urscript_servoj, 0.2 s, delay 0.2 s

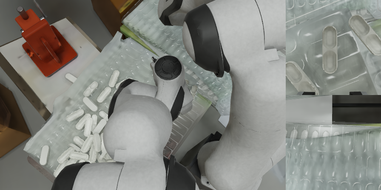R joints -15 21 -26 -137 21 154 -98, 359 -555 158, -1 0 -100, 99 -10 -1, 31. L joints -38 31 -21 -125 14 162 87, 272 -301 142, -2 -16 -99, -93 35 -4, 32. Camera 154 11 1088, 19 -24 -95, -79 -61 0
servoj([-0.2597, 0.3743, -0.4573, -2.3828, 0.3731, 2.6917, -1.7111]) # right
rq_move(152) # right
servoj([-0.6706, 0.5473, -0.3633, -2.1890, 0.2381, 2.8239, 1.5241]) # left
rq_move(151) # left

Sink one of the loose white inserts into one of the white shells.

rq_move(146) # right
servoj([-0.7069, 0.5860, -0.3464, -2.1404, 0.2496, 2.8171, 1.4996]) # left
rq_move(148) # left
